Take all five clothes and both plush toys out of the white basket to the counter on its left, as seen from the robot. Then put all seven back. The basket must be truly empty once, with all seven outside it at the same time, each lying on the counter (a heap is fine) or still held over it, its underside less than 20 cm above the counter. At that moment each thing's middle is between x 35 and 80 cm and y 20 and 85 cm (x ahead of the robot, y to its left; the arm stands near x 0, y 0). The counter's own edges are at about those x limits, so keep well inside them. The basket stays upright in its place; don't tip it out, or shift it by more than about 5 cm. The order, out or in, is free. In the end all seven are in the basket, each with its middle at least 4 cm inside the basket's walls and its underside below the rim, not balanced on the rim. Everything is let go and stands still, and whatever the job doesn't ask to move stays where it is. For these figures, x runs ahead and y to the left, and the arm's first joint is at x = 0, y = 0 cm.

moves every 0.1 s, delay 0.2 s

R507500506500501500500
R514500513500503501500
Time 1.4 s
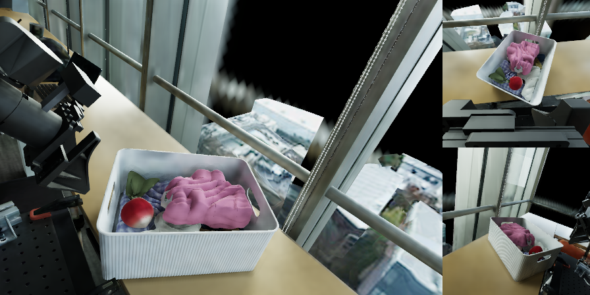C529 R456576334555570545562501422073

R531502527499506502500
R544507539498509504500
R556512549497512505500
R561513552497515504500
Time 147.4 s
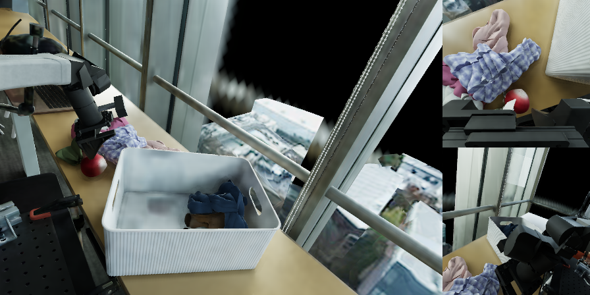C529 R427614404531593518542503409072

R499546501495500502500
R499548499494500502500
R499543498494500502500
R499536499495500501500
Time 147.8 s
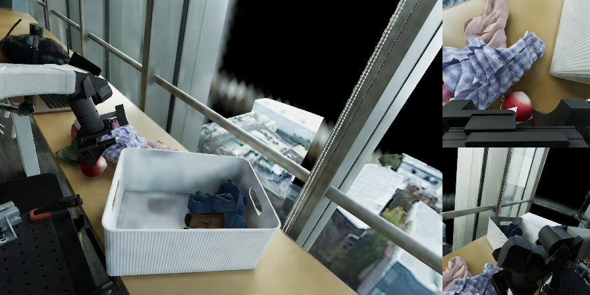C529 R427621405531594516542501409072

R499530499496500501500
R499527498496500501500
R498526498495500502500
R498525497495500502500
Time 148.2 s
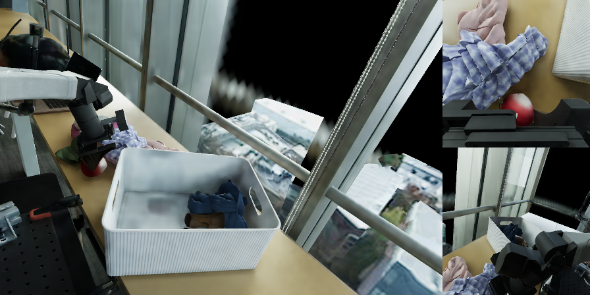C529 R427624405531594515542501409072

R498522498496500501500
R499514499
R499504501
hold
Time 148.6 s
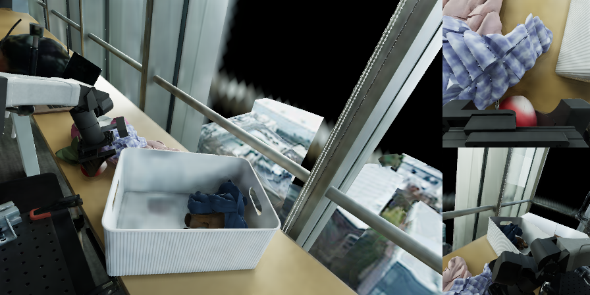C529 R427630404530595512542498409072

hold
hold
R500500499500500500460
R500500499500500500460
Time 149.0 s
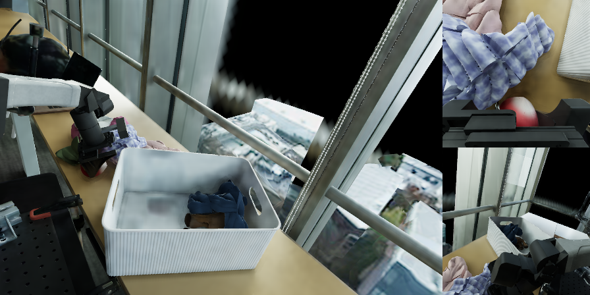C529 R427630405530595512542498409072

R500500499499500500460
R499499499499500500460
R500499499499500500460
R500499499499500501460
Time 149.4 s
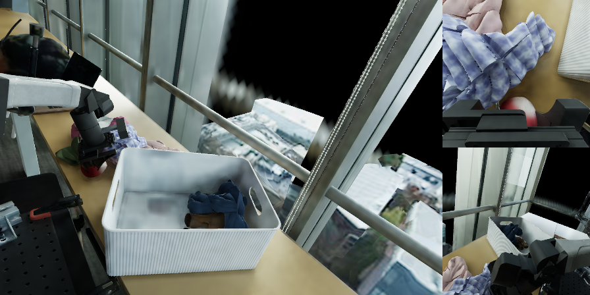C529 R427630405530595512542498409058

hold
hold
hold
hold
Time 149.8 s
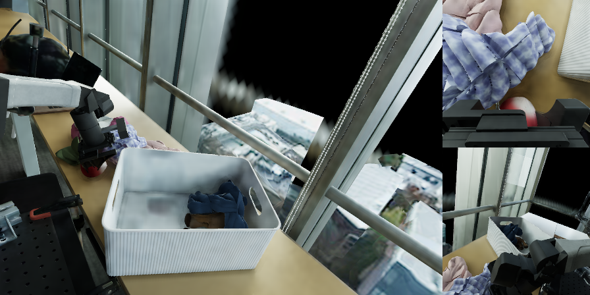C529 R427630405530595512542498409058

hold
hold
R500491499
R500483500
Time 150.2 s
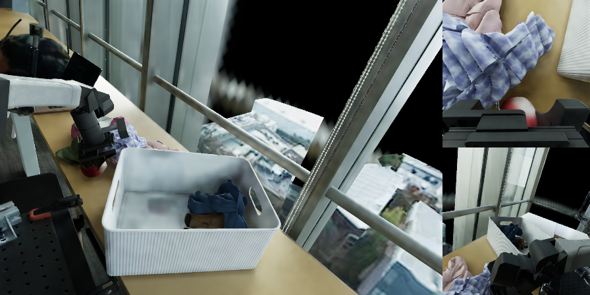C529 R427630405529595511542498409058

R500467501503500499490
R500455501506500498490
R499445499509500498490
R500430499513500497490
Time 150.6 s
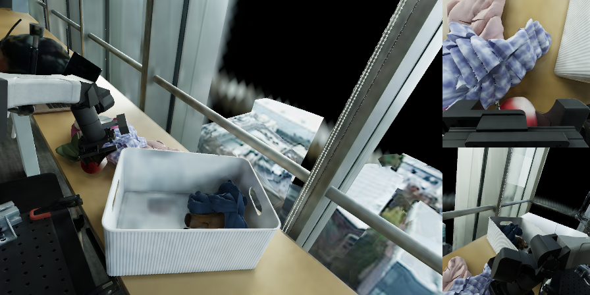C529 R427627405529595511542498409058

R501411503519499498490
R500403503522498499490
R500412501521497501490
R502425499520496503490
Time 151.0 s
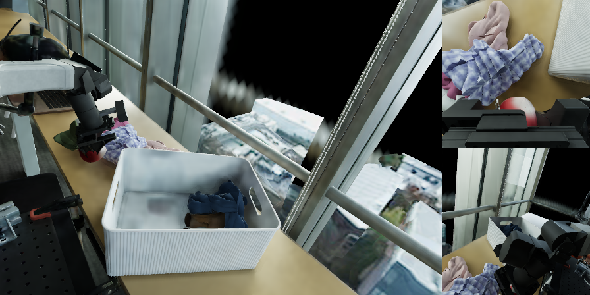C529 R426609406530593522542508410058

R502443498516495503490
R502454499513495502490
R501466500510496500490
R499474501508496499490
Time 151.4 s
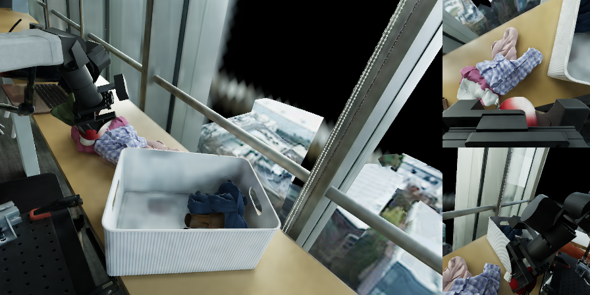C529 R427595406526590534542521412058

R500476501507497498490
R501476501507497498490
R502476500507497497490
R502476500507498497490
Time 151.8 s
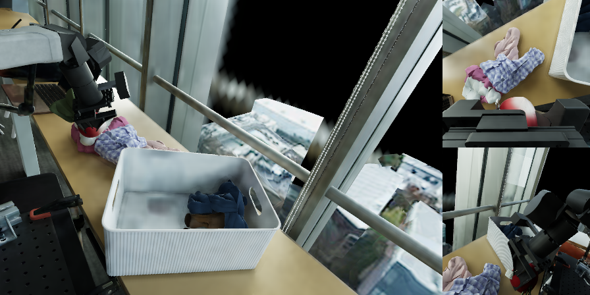C529 R426594406524590536543524413058

R503478501506498497490
R503484502505499498490
R503494502503500499490
R502500502
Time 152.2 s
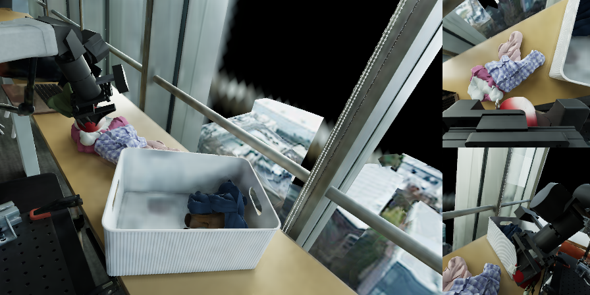C529 R426588406524588541545527415058

R501503501
R499503500
R499503499
R499503499
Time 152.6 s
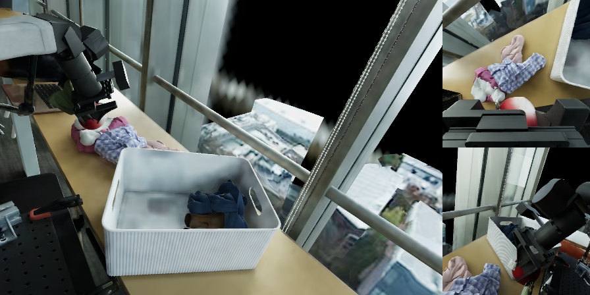C529 R427587406525587543545529416058

R499502499
hold
hold
R502491498501501499490
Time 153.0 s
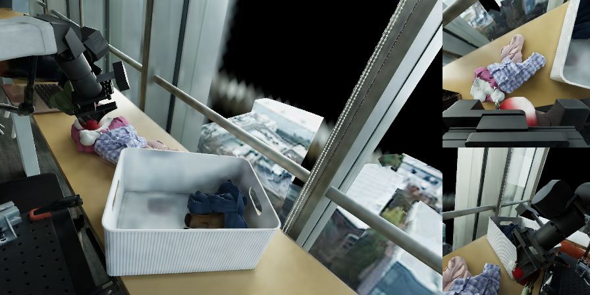C529 R427587406525587542545528415058

R505482496503502497490
R514462489508505495490
R523442483512508492490
R541433469513514489490
R555434460511520488490
R569458450504525489490
R575481445498528492490
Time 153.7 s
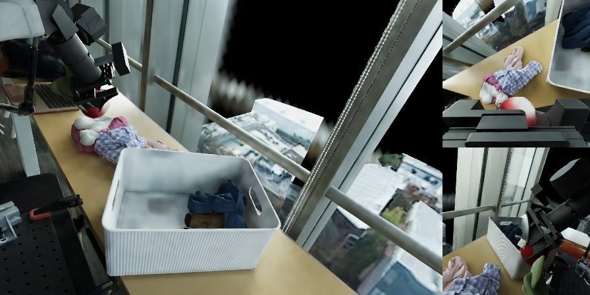C529 R433572401532580550542536416058

R576498441494530495490
R574504438492530497490
R571505435493530497490
R569504435494529496490
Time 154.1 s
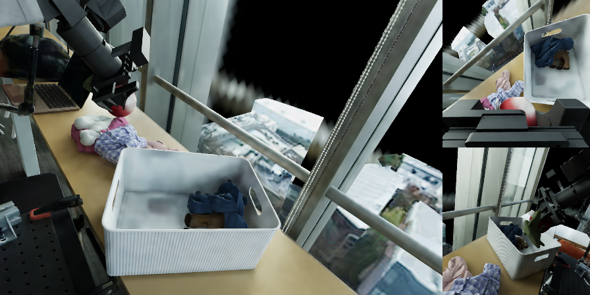C529 R460562383553575540519536409058

R569503436495529495490
R568503438496528494490
R559514449495525496490
R552524460494521499490
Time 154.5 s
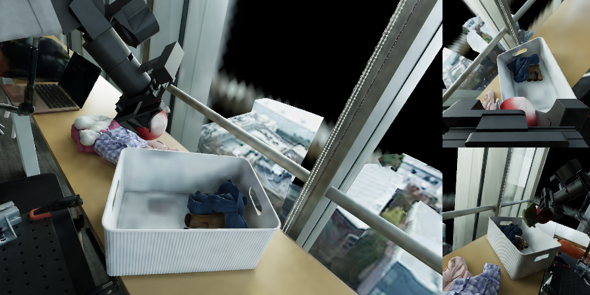C529 R480562366563574523496533406058

R536550479490514506490
R524574492486509513490
R512588501484505518490
R503593502484503520490
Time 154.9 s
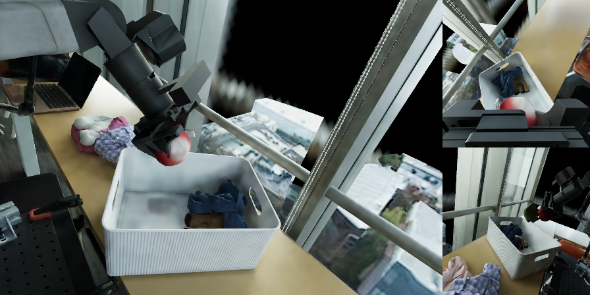C529 R494568352566575507479528406058

R497588500484503520490
R494583499485502519490
R492580499486501518490
R491576500487501516490
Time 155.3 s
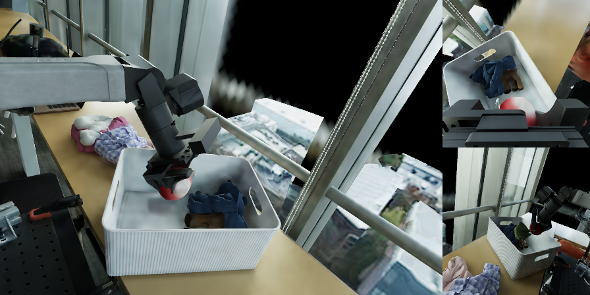C529 R496592353552585496474511404058

R491570502489501513490
R491567503490500512490
R491555504493500509490
R492547504495500506490
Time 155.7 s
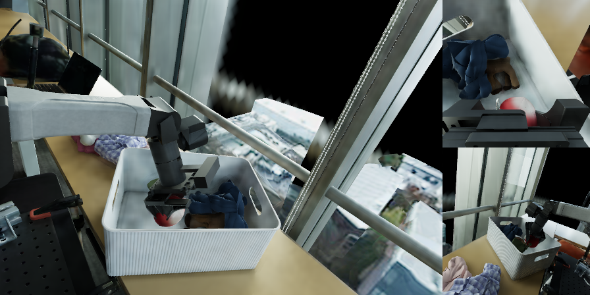C529 R495614353538591486474496404058

R494533504497500503517
R497524505498501502517
R499517506499501501516
R499515506
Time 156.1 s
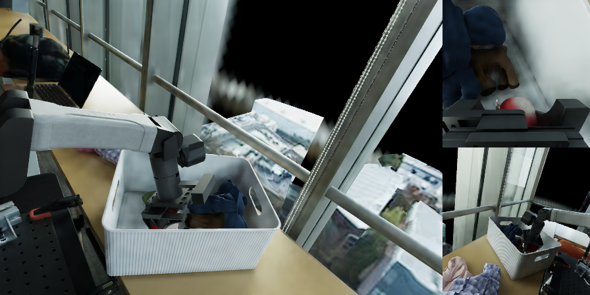C529 R493623352534592482475491404074

R499515505
R498515505
R498515504
R499512503
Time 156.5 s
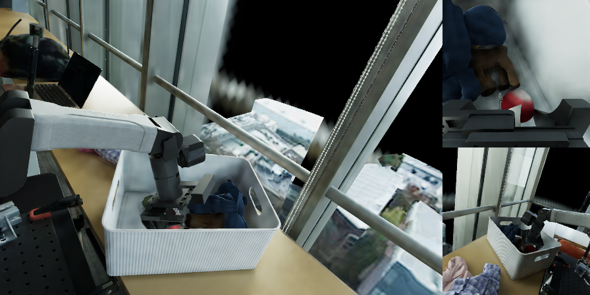C529 R493623352534592483474491404074

R500505502
R502498501
R503495500
R503496500
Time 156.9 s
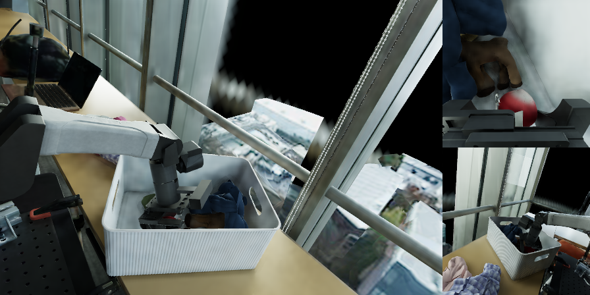C529 R492627353532593481474489404074

R502497499
R501497499
R501498498
R500498498
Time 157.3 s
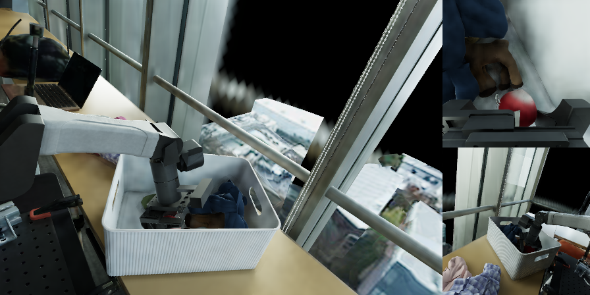C529 R493627354533593482474490404074

R501498499
R501498499
R501498499
R500500498
R499500498
R499500498
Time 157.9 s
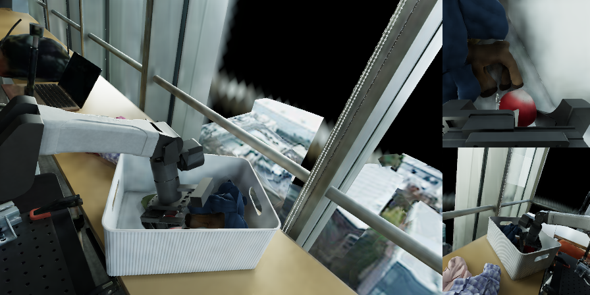C529 R493626354534592482474491404074

R499500498
R499500498
R499500498
R499500498
R499500498
R497491500499499500500
R494483501
R490461505501497498500
R486443509503495495500
R484420510507491491500
R486400510511488488500
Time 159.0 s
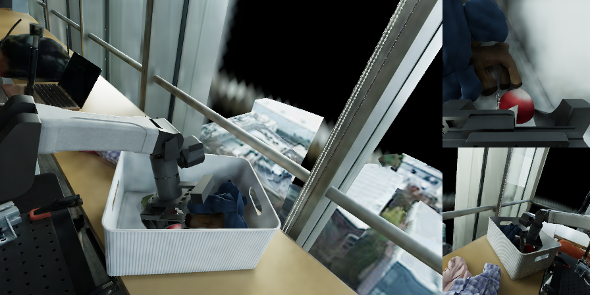C529 R492622354534592482475490404074

R489391509514483484500
R490395508514480484500
R480418521511473487500
R472441536508468490500
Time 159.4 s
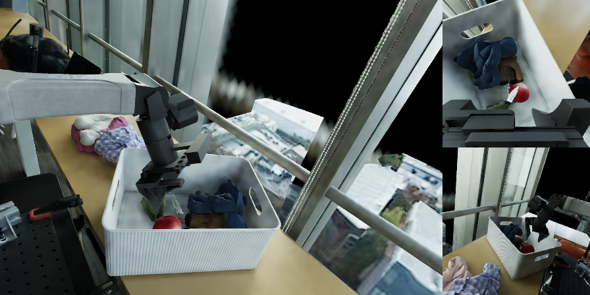C529 R490592356550587496485504401074

R458466558505461494500
R447480573504456496500
R442485579504454495500
R441486579505455494500
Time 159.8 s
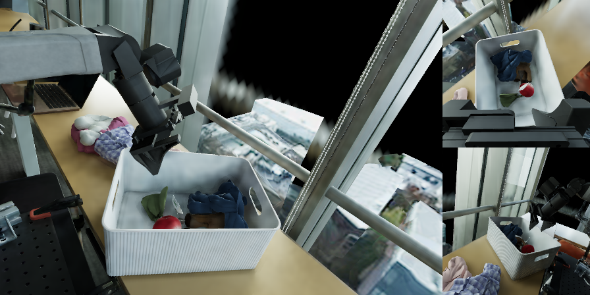C529 R482581365554583512512507401074

R444486578507456492500
R445488577508457491500
R448497576508458491500
R448507576507458491500
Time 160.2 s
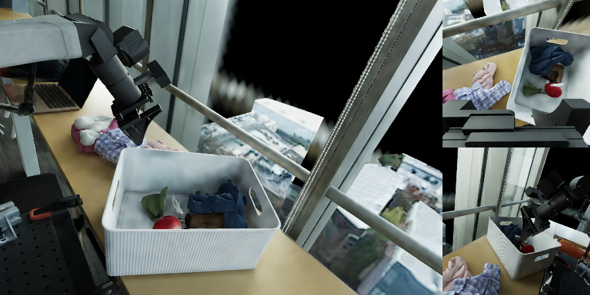C529 R460579391546580539557507418074

R457525566503462494500
R465541555498466496500
R477545539498474497500
R484540529500479497500
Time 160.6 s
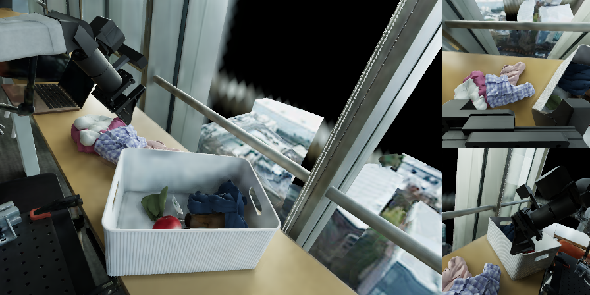C529 R444583410533576556584504445074

R489534522504483496500
R490532520506484495500
R492521518508487496500
R491503518510488496500
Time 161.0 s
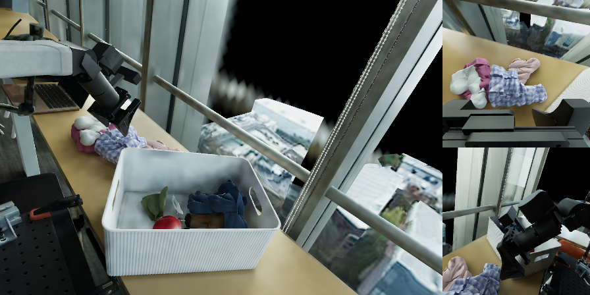C529 R441600414526579556591500458074

R493483520512490496500
R493476518512492497500
R492477512509494498500
R492480508507494499500
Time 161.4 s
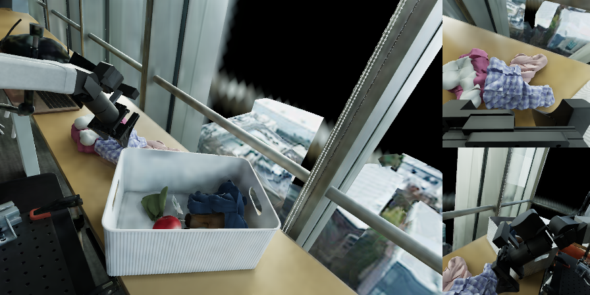C529 R441606417525577559593499463074

R491483506506495500500
R491485504505495500500
R492486504504496500500
R494490503503497500500
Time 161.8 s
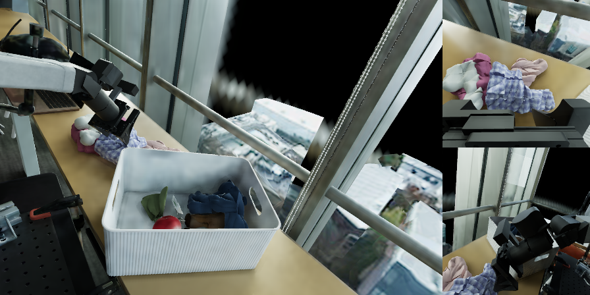C529 R441604418524574563594500465074

R497496502
hold
R501504498
R501504498
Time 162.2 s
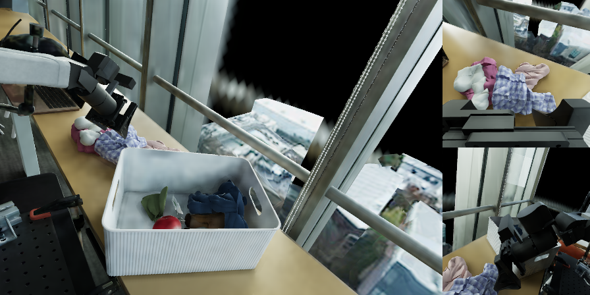C529 R439600419522572566595501468074

R501504498
R501504498
R501504498
R501504498
R501503498
R501503498
R501504498
R501503499
R501503499
R501503499
R500503499
R500503499
R500503499
R503505504
R506507509
R511510520
R514514529
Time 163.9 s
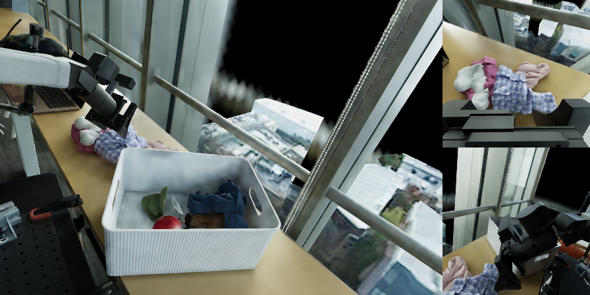C529 R439601419522572566595501468074

R514524531
R514533527499501500500
R511541518
R509544513
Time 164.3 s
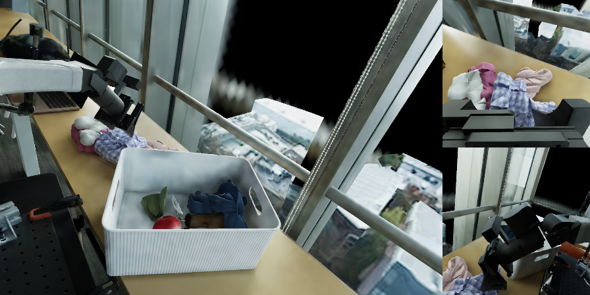C529 R442604428522571567595501468074

R508541511
R508537513
R508531512
R508526510
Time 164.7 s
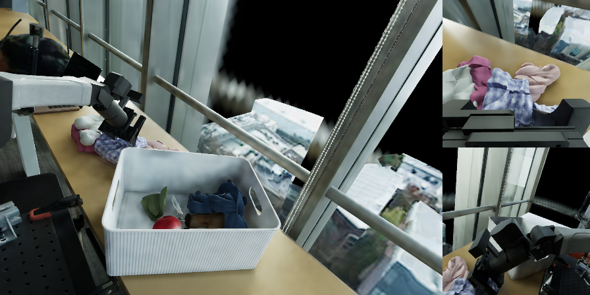C529 R443617431521574564595501468074

R507520509
R507517508
R507516507502501499460
R506516507501501499460
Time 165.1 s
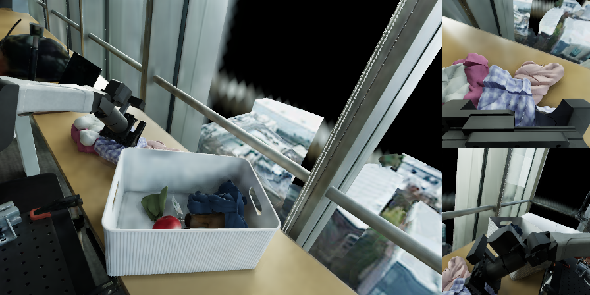C529 R443620432521573565595501468074

R505515506501500500460
R504512506501500500461
R504510506502500499464
R503510506502500499464
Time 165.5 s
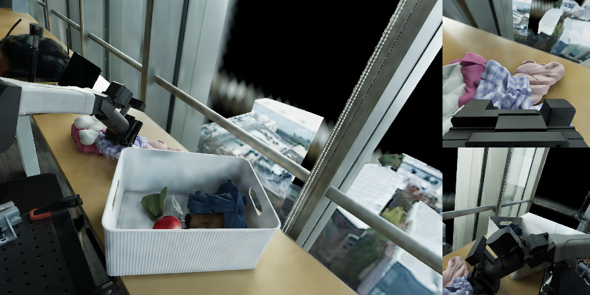C529 R444622432522573565595500467036

R503510506501500500465
R503509504
R501508501
R500506499
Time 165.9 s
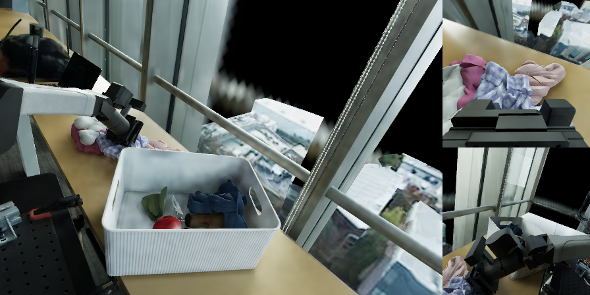C529 R445622434523571566595500467036

R500505498
R500505498
R500504498
R500504498
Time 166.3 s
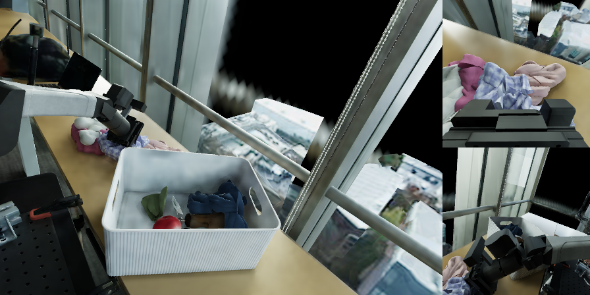C529 R445623434523572566594500467036

R499503498
R499503498
R499503498
R499502498
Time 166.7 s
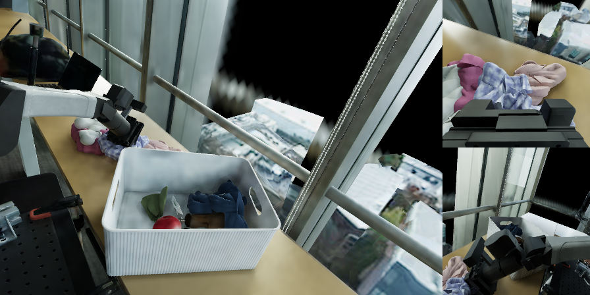C529 R445623434523571566594500467036

R499502498
R499502498
R499502498
R499502498
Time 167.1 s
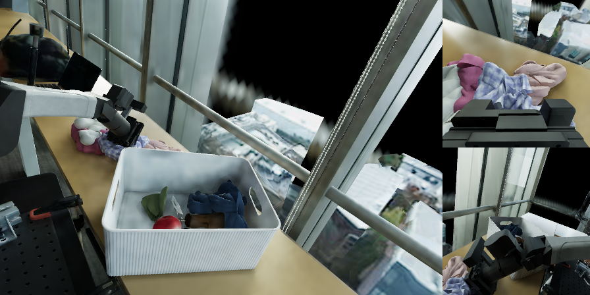C529 R445623434523572566594500467036

R499501498
R499501498
R499501498
R499501498
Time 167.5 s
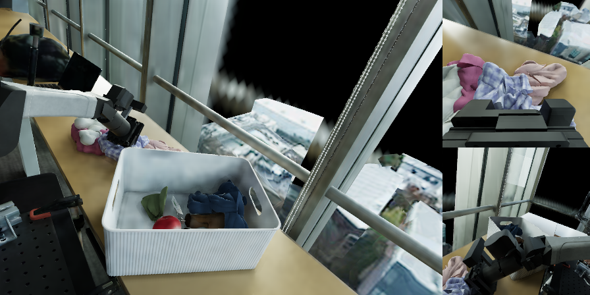C529 R445624434522572566595501467036

R499501498
R499501498
R499501498
R500501498
R500501498
R499501498
R499490499
R500480498
R500460499503500498490
R501440501508500496490
R503418504514501494490
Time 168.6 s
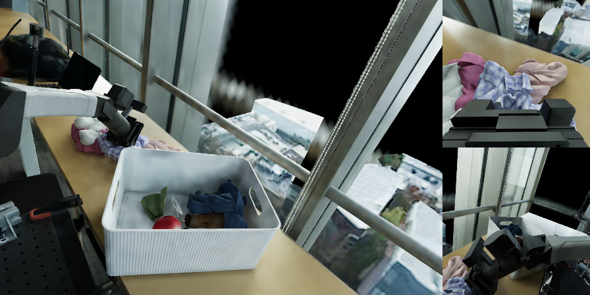C529 R444623433521574564595501468036

R503395505518501492490
R504369508525501490490
R506349512531501487490
R506346514535501486490
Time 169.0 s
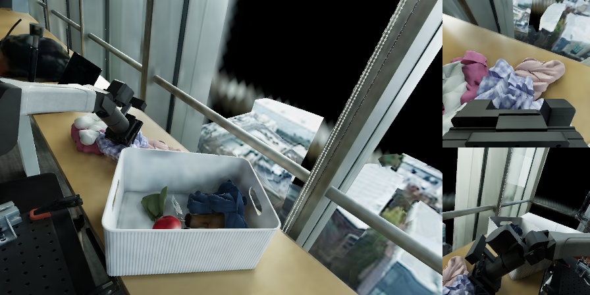C529 R444616431521575563595501468036

R506351513535501486490
R505371512532501487490
R505389512529501488490
R505407511526501490490
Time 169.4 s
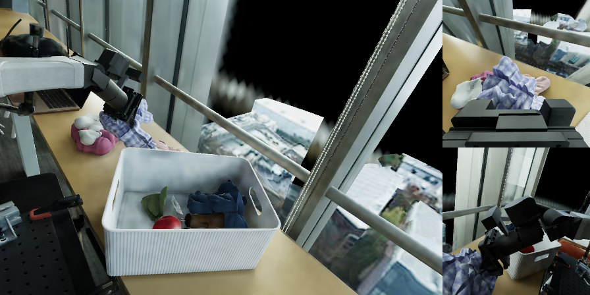C529 R444592432524562574595501468036

R505415510523501491490
R504418510523501491490
R504418509522501491490
R504418509522501491490
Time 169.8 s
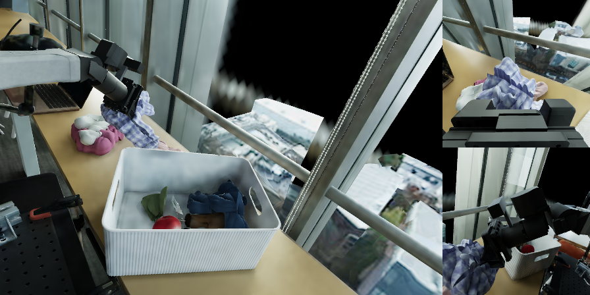C529 R444589432525560576595501468036

R504418509522501491490
R504420509522501491490
R504426508520501492490
R503440507517501493490
